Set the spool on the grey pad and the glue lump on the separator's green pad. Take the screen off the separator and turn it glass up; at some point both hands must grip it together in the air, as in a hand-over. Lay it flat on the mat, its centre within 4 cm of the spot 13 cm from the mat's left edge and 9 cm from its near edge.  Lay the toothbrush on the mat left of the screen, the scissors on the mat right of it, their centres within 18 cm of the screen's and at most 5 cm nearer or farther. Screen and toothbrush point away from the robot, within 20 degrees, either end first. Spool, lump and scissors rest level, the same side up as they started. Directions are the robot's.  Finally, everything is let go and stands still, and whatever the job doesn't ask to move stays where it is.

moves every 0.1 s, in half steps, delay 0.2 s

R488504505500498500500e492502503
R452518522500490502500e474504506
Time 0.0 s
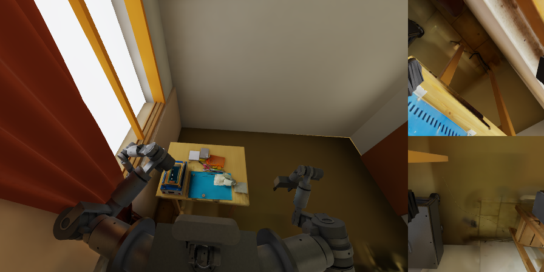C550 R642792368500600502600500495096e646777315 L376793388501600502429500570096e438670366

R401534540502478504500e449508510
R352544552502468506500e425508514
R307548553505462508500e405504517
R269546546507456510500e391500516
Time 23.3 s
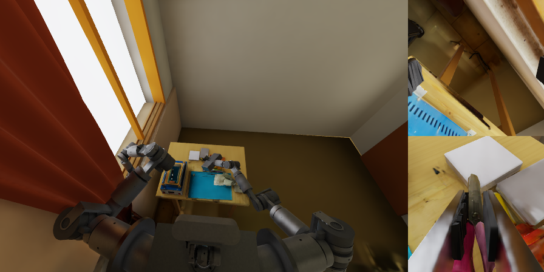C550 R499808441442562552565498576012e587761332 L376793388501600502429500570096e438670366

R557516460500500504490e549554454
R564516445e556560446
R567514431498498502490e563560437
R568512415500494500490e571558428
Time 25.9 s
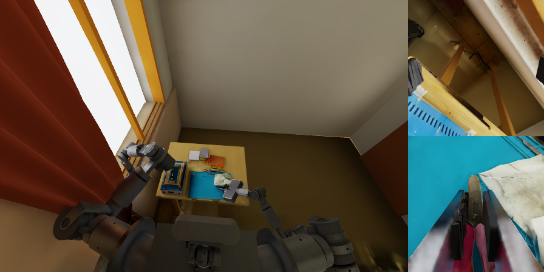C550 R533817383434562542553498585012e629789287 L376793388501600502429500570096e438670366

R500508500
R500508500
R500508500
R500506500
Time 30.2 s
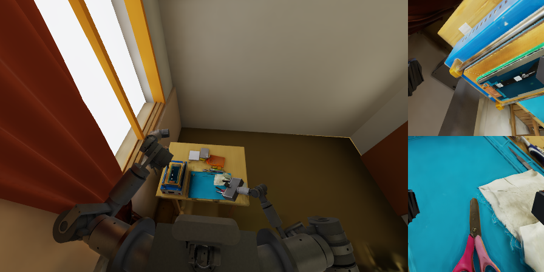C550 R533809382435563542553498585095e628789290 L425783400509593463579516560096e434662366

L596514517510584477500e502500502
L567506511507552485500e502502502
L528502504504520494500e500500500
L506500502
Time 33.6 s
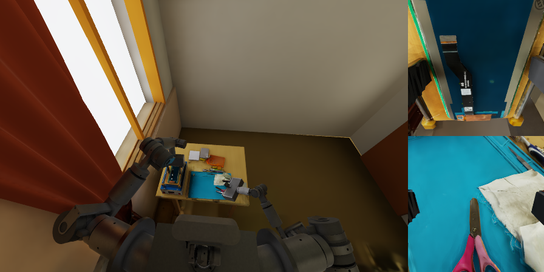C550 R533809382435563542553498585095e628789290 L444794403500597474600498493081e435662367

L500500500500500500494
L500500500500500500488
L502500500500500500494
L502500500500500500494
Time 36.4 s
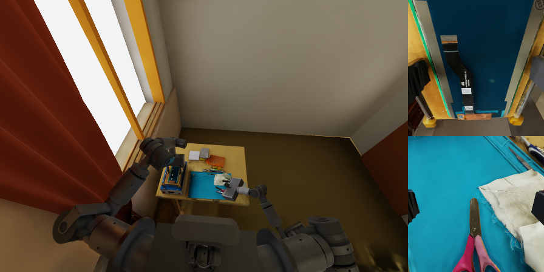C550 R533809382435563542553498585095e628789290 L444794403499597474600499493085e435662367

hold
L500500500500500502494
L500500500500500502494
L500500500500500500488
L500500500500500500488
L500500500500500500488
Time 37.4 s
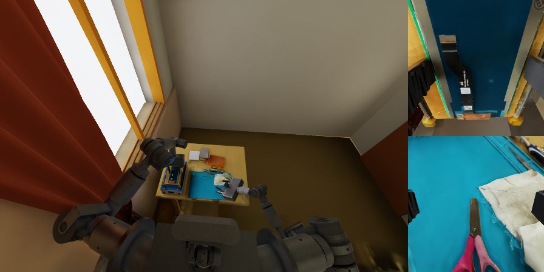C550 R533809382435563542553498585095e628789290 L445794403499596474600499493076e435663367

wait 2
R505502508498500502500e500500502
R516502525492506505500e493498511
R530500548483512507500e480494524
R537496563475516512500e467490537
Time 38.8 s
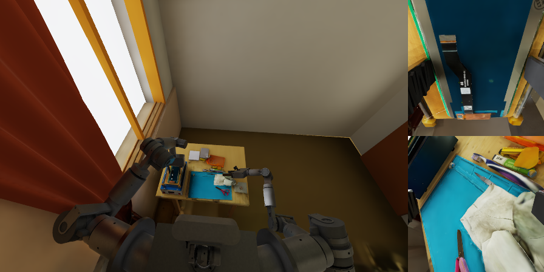C550 R545799406414547521550568554095e610780312 L445794403499596474600499493076e435663367

R478370500469486571500e456454556
R484366495477484568500e462454549
R491370493483484564500e467458543
R499380490486484557500e473462536
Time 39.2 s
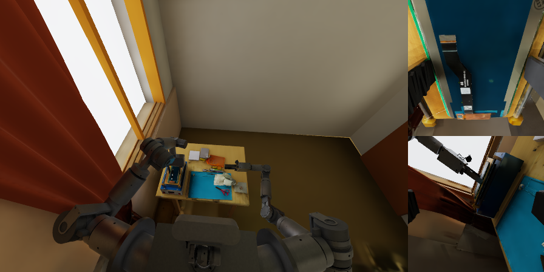C550 R541774407400502506504594534095e600771324 L445794403499596474600499493076e435663367

R505402490492486547500e478468528
R507428491497490534500e486476521
R506458496498494520500e493486513
R502484498499498508500e498494506
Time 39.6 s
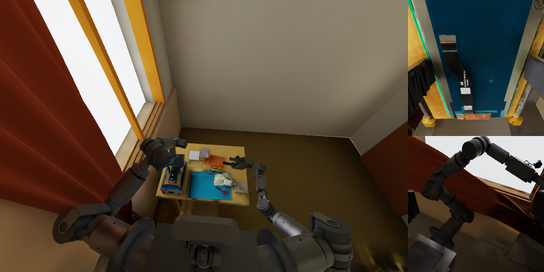C550 R541751404407464496464590524095e595763330 L445794403499596474600499493076e435663367

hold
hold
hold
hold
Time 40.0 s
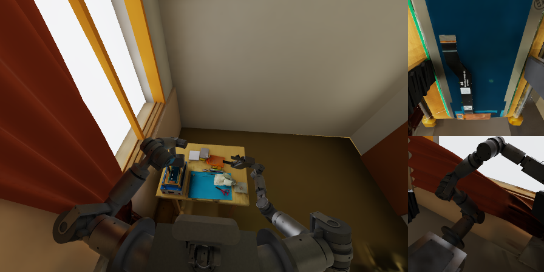C550 R542747404409458495458588523095e594762331 L445794403499596474600499493076e435662367

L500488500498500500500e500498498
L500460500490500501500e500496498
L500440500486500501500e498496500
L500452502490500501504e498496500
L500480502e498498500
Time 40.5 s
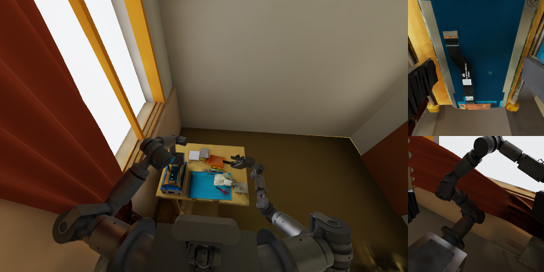C550 R542747404409458495458588523095e594762331 L444788402498595469600499493071e435662367

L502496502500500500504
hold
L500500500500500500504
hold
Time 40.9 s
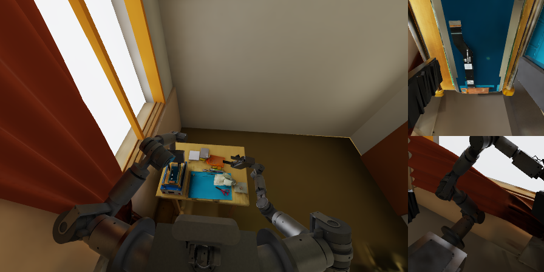C550 R542747404409458495458588523095e594762331 L444784403498594466600500493063e435661367

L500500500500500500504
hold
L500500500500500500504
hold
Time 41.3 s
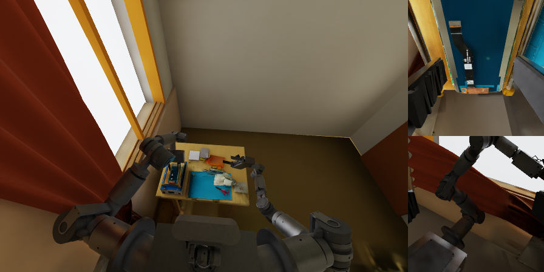C550 R542747404409458495458588523095e594762331 L444784403498594466600500493055e435661367

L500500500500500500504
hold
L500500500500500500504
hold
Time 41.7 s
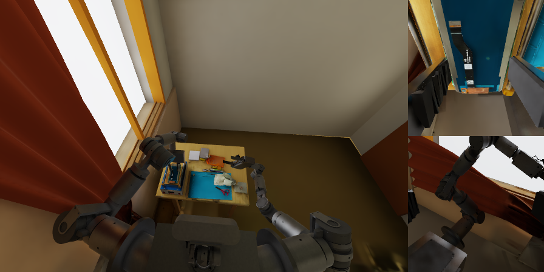C550 R542747404409458495458588523095e594762331 L444784403498594466600500493047e435661367

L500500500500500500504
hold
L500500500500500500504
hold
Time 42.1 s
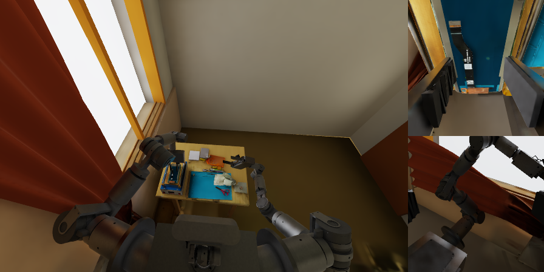C550 R542747404409458495458588523095e594762331 L444784403498594466600500493040e435661367

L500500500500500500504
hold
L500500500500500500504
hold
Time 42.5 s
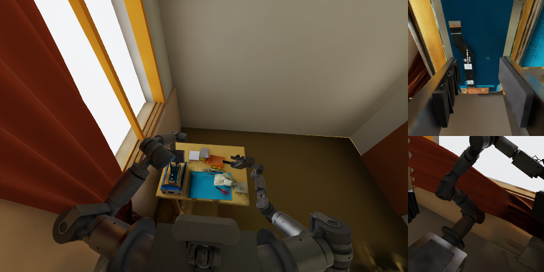C550 R542747404409458495458588523095e594762331 L444784403498594466600500493032e435661367

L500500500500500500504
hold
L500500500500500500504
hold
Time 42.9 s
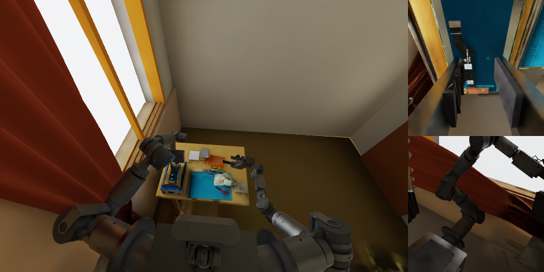C550 R542747404409458495458588523095e594762331 L444784403498594466600500493024e435661367

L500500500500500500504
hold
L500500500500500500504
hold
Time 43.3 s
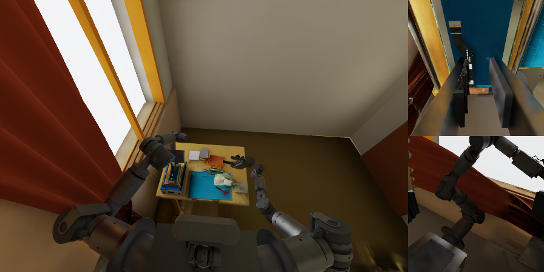C550 R542747404409458495458588523095e594762331 L444784403498594466600500493016e435661367

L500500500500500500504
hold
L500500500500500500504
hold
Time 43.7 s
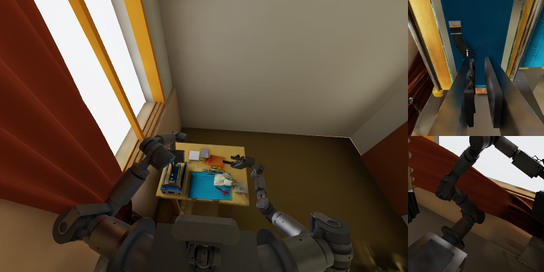C550 R542747404409458495458588523095e594762331 L444784403498594466600500493008e435661367

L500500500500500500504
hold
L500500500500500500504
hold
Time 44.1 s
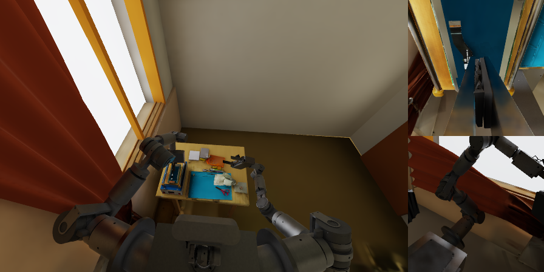C550 R542747404409458495458588523095e594762331 L444784403498594466600500493000e435661367

hold
L500500500500500500540
L500500500500500500540
L500500500500500500540
L500500500500500500540
L500500500500500500532
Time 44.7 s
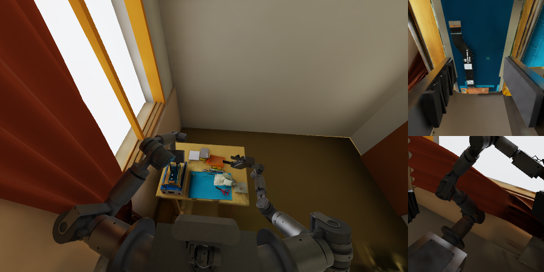C550 R542747404409458495458588523095e594762331 L444784403498594466600500493048e435661367

L500500500500500500513
hold
hold
hold
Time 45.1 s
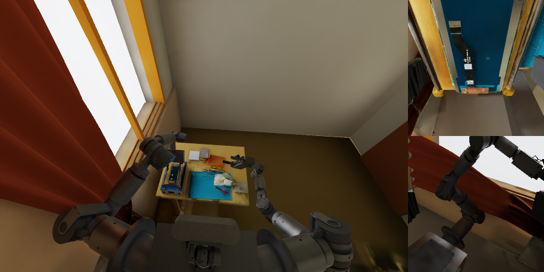C550 R542747404409458495458588523095e594762331 L444784403498594466600500493087e435661367

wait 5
L500512500502500500500e498502502
L500540500508498497500e498502502
L500558496514496497500e500504502
L498546494510498499500e502502500
L500518496e500502500
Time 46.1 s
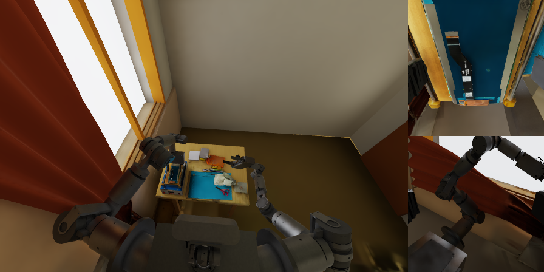C550 R542747404409458495458588523095e594762331 L445790403500596471600499494087e434662367

L500504498
hold
hold
hold
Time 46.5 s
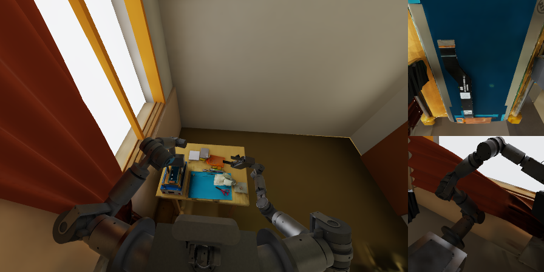C550 R542747404409458495458588523095e594762331 L444794403500596473600499494087e435662367

L500500500500500500492
L500500500500500500492
L500500500500500500484
L500500500500500500484
L500500500500500500484
L500500500500500500492
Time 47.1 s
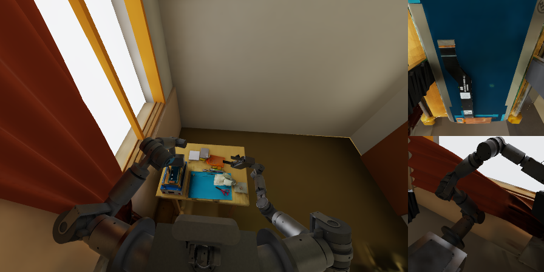C550 R542747404409458495458588523095e594762331 L444794403500596473600499495076e435662367

L500500500500500500492
L500500500500500500492
hold
hold
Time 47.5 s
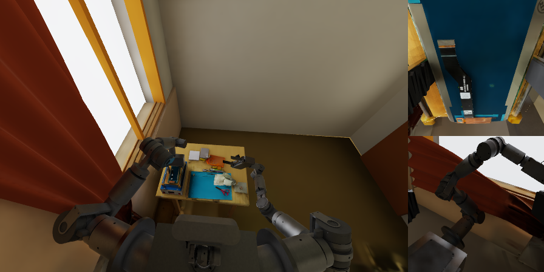C550 R542747404409458495458588523095e594762331 L444794403500596473600499495076e435662367

hold
L500494500e500500500
L500482500496500500490e500498498
L500480500494500500490e500500500
L500490502e500502500
hold
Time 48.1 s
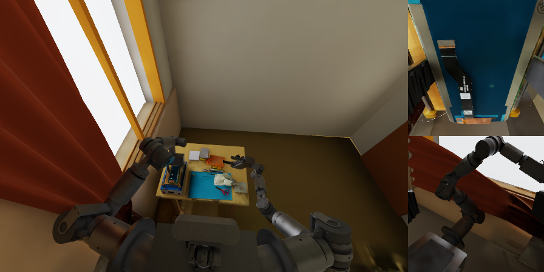C550 R542747404409458495458588523095e594762331 L444791402500596471600499495076e435662367

hold
hold
hold
L500488500496500500490e500500500
L500462500490500501490e500498500
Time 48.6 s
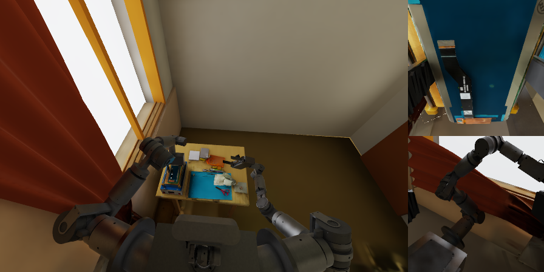C550 R542747404409458495458588523095e594762331 L444791403500596471600499495076e435662367

L500458500490500501490e500496498
L500480502e500498498
L500496502
hold
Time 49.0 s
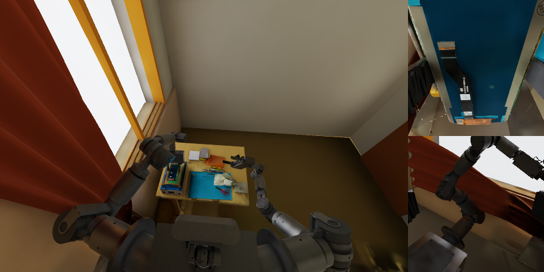C550 R542747404409458495458588523095e594762331 L444784402499594465600499495076e434662367

hold
hold
L510500499500500498490e502500498
L538498501501502488490e502500498
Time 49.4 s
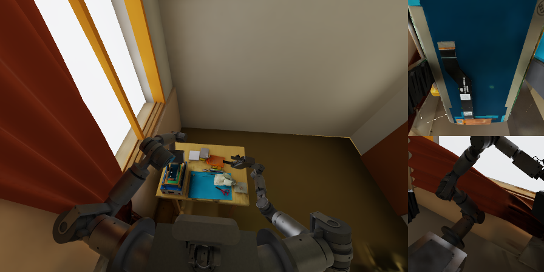C550 R542747404409458495458588523095e594762331 L444784402499594465600499495076e435662367

L574494502502504474490e502498500
L607486504501504464490e500500500
L633474506503504456490e500502502
L653460510506504447490e500500500
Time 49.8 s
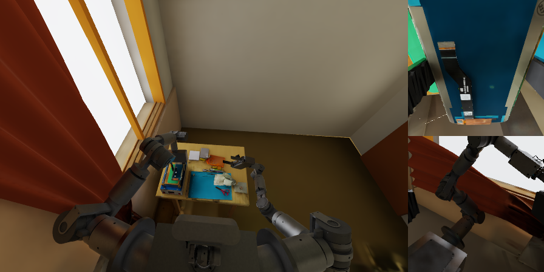C550 R542747404409458495458588523095e594762331 L456783403512593466599485493076e435662367

L662444516508504443490e500502502
L664426520510504441490e500502502
L658412520512502443490e500502502
L646404523512500445490e500500500
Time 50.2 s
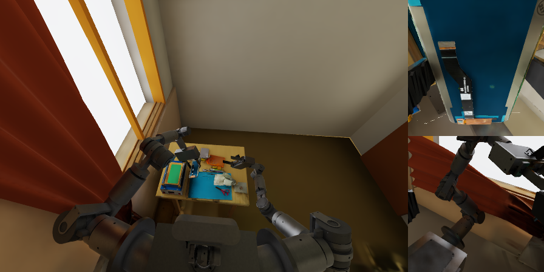C550 R542747404409458495458588523095e594762331 L490772405547582469584447488076e435662367

L630398524512500449490e500502502
L608402522513500455490e500502502
L584414520511498463490e500500500
L559434516508498473490e500498500
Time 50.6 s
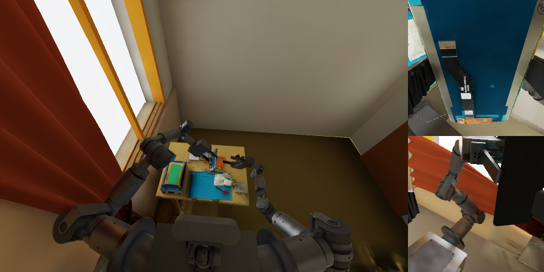C550 R542747404409458495458588523095e594762331 L521751410577559475556420481076e435662367

L533460508505498484490e500500500
L510486503502498494490e500498500
hold
hold
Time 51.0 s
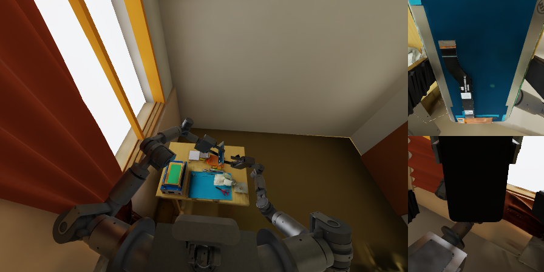C550 R542747404409458495458588523095e594762331 L531739413586546479542412478076e435662367

hold
hold
hold
hold
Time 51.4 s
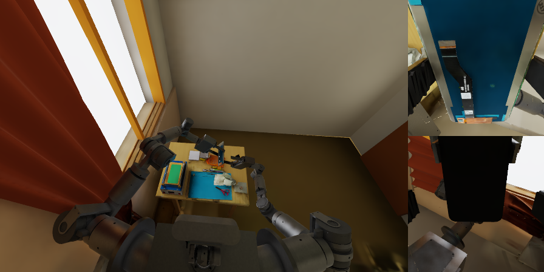C550 R542747404409458495458588523095e594762331 L531739413586546479542412478076e435662367

hold
hold
hold
hold
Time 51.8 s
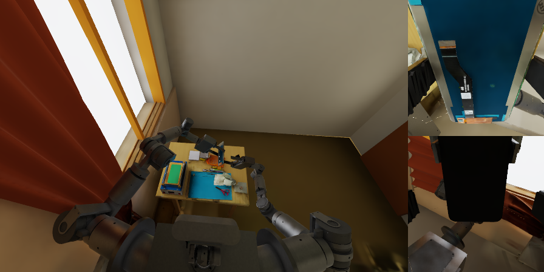C550 R542747404409458495458588523095e594762331 L531739413586546479542412478076e435662367

hold
hold
hold
hold
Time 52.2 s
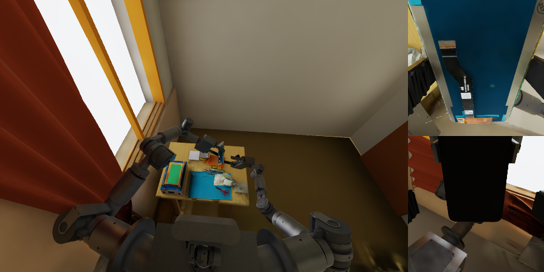C550 R542747404409458495458588523095e594762331 L531739413586546479542412478076e435662367

hold
hold
hold
hold
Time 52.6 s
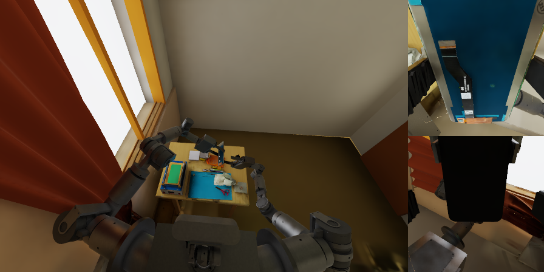C550 R542747404409458495458588523095e594762331 L531739413586546479542412478076e435662367

hold
hold
hold
hold
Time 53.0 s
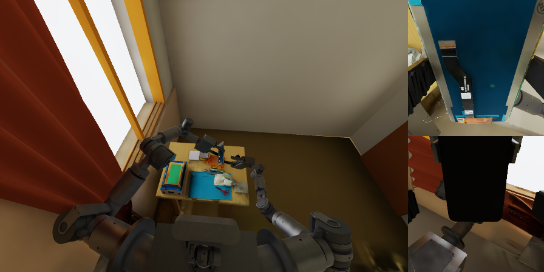C550 R542747404409458495458588523095e594762331 L531739413586546479542412478076e435662367

hold
hold
hold
hold
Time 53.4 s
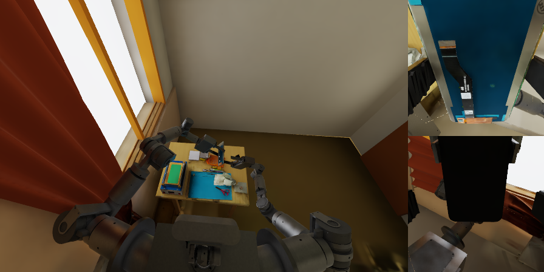C550 R542747404409458495458588523095e594762331 L531739413586546479542412478076e435662367

hold
hold
hold
hold
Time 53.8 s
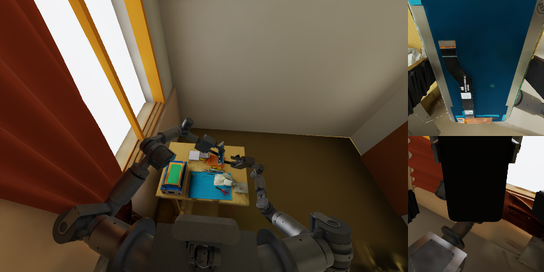C550 R542747404409458495458588523095e594762331 L531739413586546479542412478076e435662367

hold
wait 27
R474488498e484494497
R425466492502500498500e449486488
R417460488e443482484
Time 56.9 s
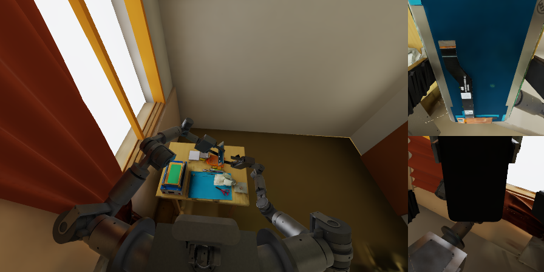C550 R541746404409458495458588523095e593762331 L531739413586546479542412478076e435662367

R459478491e471490494
R492494497
hold
hold
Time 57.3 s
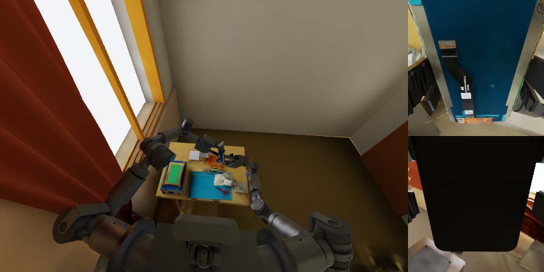C550 R529741402409459495459588524095e585760329 L531739413586546479542412478076e435662367

hold
R500500500502500500460
R500500500502500500460
R500500500500500500460
R500500500500500500460
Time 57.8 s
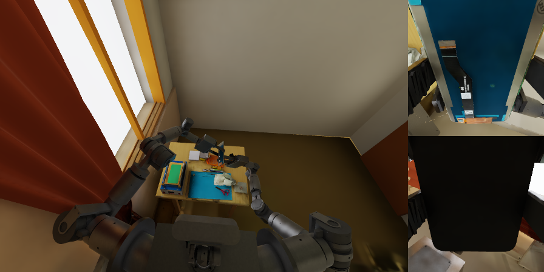C550 R529741402409459495459588524075e585760329 L532739413586546479542412478076e435662367

R500500500500500500460
hold
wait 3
L500500500500500500521
L500500500500500500521
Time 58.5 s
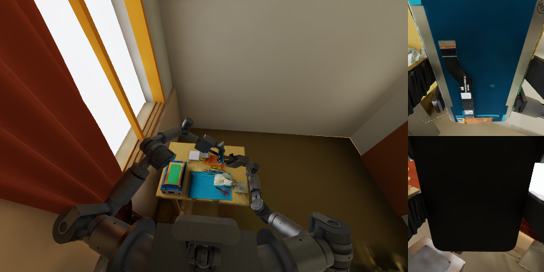C550 R529741402409459495459588524075e585760329 L532739413586546479542412478076e435662367

L500500500500500500508
hold
hold
hold
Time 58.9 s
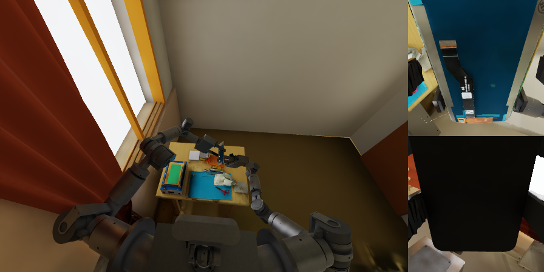C550 R529741402409459495459588524075e585760329 L532739413586546479542412478096e435662367

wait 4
L494498502502504502500e500500500
L473490510512510503500e500498498
L447482520523518506500e500492496
L424474526531528512500e500492494
L404470527535534515500e500490494
L389466523536538519500e501488492
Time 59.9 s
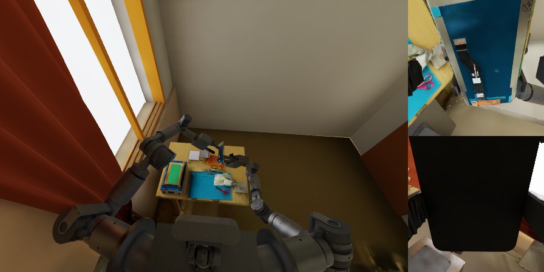C550 R529741402409459495459588524075e585760329 L523736415582552476542417462096e435661366

L381460515536540523500e503488490
L380458509532540526500e503486488
L388458503526536526500e503490492
L402462498518530525500e503492492
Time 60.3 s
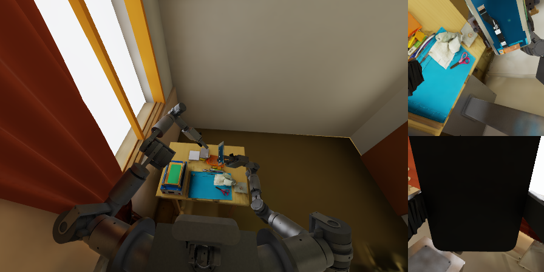C550 R529741402409459495459588524075e585760329 L499729419564571470537438431096e435659365

L427470496511522519500e502496494
L458482497507514512500e502498496
L484492499504506506500e502498498
hold
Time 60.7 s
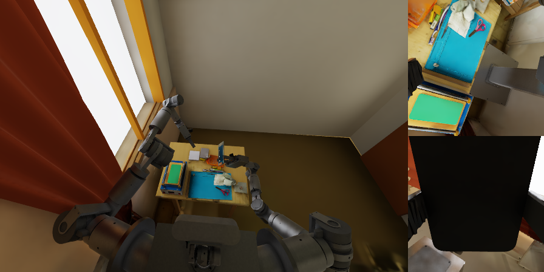C550 R529741402409459495459588524075e585760329 L480721418545583468530452418096e435657363

hold
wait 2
R496502498500498498490e502498502
R479504490497492492490e498498504
R458510477495484484490e494496502
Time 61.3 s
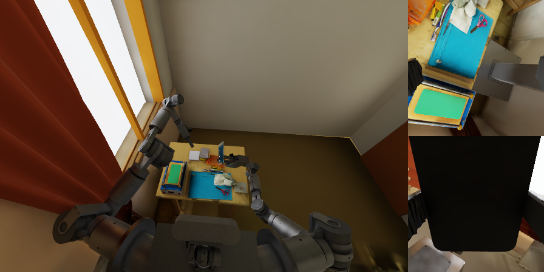C550 R529741402409459495459588524075e585760329 L479721418543584468529454416096e436657363

R439518465494478474490e490494503
R426526454491476467490e488494501
R417536444491474461490e484494499
R415548434490470453490e484490503
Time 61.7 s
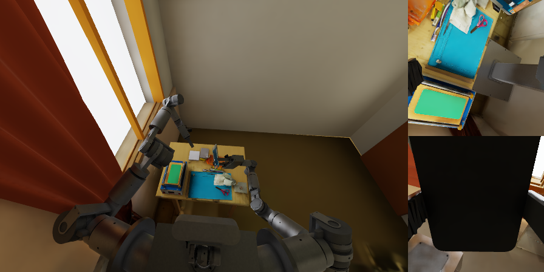C550 R519744396405473484471594515075e583759330 L479721418543584468529454416096e436657363

R418560430488472445490e484490503
R426572429489476439490e482490501
R436584429493480434490e482490501
R453594435497484430490e484490501
